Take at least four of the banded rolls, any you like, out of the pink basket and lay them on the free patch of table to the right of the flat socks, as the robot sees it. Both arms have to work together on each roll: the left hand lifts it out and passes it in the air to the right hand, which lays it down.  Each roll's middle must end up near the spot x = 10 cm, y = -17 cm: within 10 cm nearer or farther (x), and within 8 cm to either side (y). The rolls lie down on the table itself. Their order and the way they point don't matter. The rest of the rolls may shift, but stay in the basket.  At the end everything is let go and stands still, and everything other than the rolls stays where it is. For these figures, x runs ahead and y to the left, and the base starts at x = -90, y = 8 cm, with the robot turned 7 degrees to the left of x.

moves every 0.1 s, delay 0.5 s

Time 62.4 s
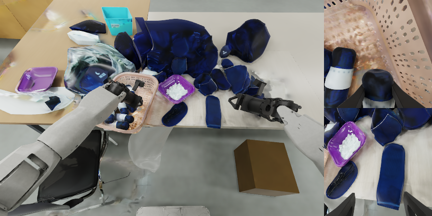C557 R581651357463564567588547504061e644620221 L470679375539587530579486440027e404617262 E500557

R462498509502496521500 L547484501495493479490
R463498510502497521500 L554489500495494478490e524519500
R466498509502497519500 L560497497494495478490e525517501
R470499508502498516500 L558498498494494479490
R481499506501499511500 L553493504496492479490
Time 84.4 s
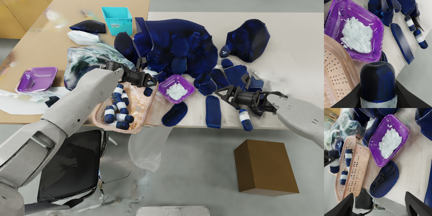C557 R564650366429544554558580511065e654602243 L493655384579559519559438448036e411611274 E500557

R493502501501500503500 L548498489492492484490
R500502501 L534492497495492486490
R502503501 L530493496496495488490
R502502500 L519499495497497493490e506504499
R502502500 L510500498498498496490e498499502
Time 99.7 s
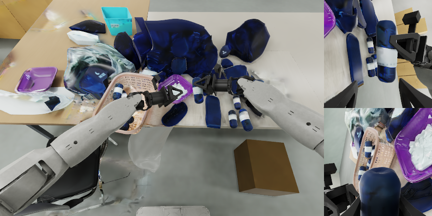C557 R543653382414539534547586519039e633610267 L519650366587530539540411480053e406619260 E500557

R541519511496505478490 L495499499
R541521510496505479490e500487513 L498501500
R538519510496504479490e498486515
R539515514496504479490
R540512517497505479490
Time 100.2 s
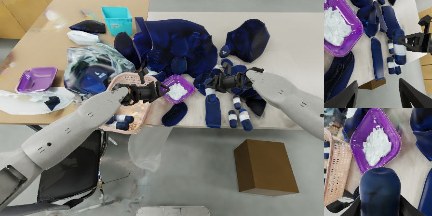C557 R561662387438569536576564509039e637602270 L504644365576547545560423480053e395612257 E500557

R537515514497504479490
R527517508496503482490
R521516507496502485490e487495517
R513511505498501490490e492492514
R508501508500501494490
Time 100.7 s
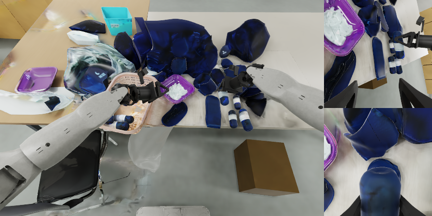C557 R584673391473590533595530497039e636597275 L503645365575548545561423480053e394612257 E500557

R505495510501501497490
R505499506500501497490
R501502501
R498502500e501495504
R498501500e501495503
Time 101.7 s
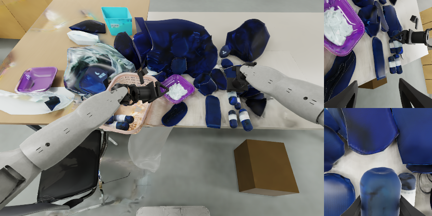C557 R598682395503596528600500491039e631594283 L503645365575548545561423480053e394612257 E500557

hold
hold
hold
R499510502
R499520503
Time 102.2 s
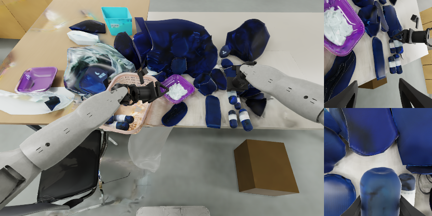C557 R598681395503596529600500491039e631593284 L503645365575548545561423480053e394612257 E500557

R497528504
R494531503501500500490
R494527500
R496522497
R499516498e494500505
R500513500e495498506
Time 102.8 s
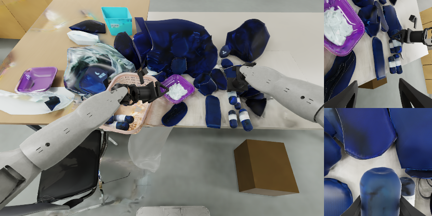C557 R599684397503596529599500490039e629594284 L503645365575548545561423480053e394612257 E500557

R499505502500500500514
R497498506501500501514
R497499503501500500511
R498501500
R498502500
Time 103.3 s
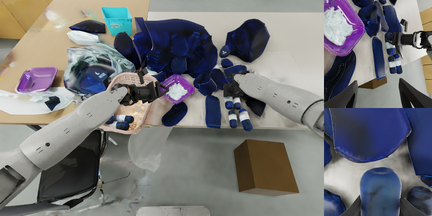C557 R598696396503596529600499490039e624597286 L503645365575548545561423480053e394612257 E500557

R498503499
R499502499
R499502500
R498501500
R499490500
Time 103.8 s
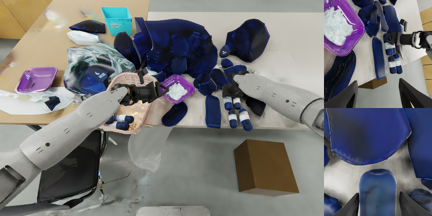C557 R598695397504595530599499490051e624596287 L503645365575548545561423480053e394612257 E500557

R499478500
R499467499
R508461500
R514461485504500502500
R516464469507500503500
R521468449509500504500e565478447
R528474433510501504500e569477434
R528477429511501504500e565477429
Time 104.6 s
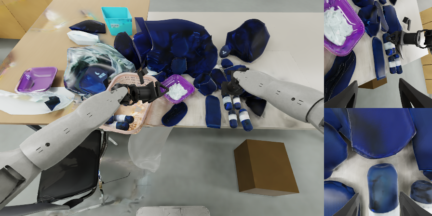C557 R595687396503595530600500491051e628594285 L503645365575548545561423480053e394612257 E500557

R522480439509501504500e552480439
R521479438510501504500e549479437
R518482450508501502500e537482448
R518483453507500502500e532481451
R517486456507500502500
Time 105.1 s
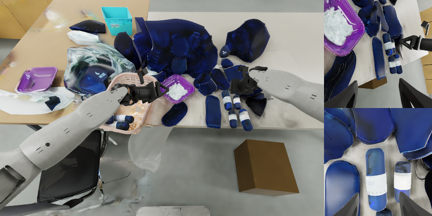C557 R599672385498592540599506491051e646586273 L503645365575548545561423480053e394612257 E500557

R515493470504501501500
R511497482502500500500
R505500493
R501500497
R501502498
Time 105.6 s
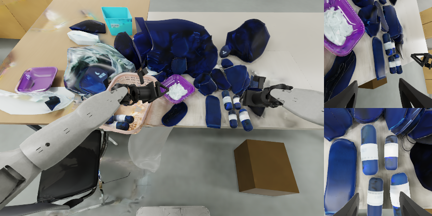C557 R604664364493585552599513492051e662579252 L503645365575548545561423480053e394612257 E500557

R501502499
hold
R501502500
hold
hold
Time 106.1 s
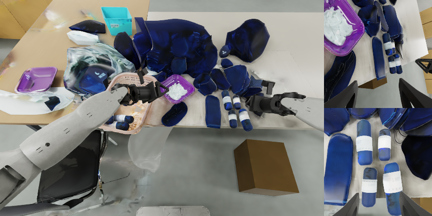C557 R608662358493584554599514492051e667575245 L503645365575548545561423480053e394612257 E500557

hold
hold
hold
hold
hold
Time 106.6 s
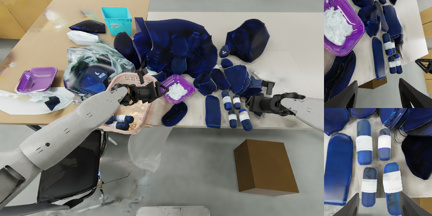C557 R608662358493584554599514492051e667575244 L503645365575548545561423480053e394612257 E500557

hold
hold
hold
hold
hold
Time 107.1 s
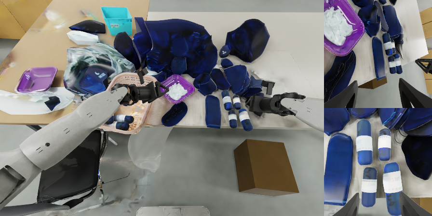C557 R608662358493584554599514493051e667575244 L503645365575548545561423480053e394612257 E500557

done
